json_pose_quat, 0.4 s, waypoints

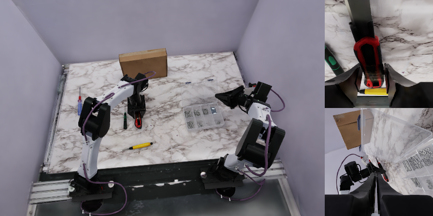R 347 -339 159, 74 48 -47, -41 -23 -88, 0. L 346 82 27, 0 0 -100, 3 -100 0, 36. Camera -129 -25 949, 48 -3 -88, -9 -100 -2
{"right": {"position": [0.347, -0.339, 0.159], "rotation": [0.456, -0.745, 0.422, -0.241], "gripper": 0.000}, "left": {"position": [0.346, 0.082, 0.027], "rotation": [0.000, 1.000, 0.013, 0.002], "gripper": 0.036}}

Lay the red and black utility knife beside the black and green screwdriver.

{"right": {"position": [0.347, -0.339, 0.160], "rotation": [0.456, -0.745, 0.422, -0.242]}, "left": {"position": [0.340, 0.078, 0.014], "rotation": [-0.005, 1.000, 0.012, -0.008], "gripper": 0.024}}
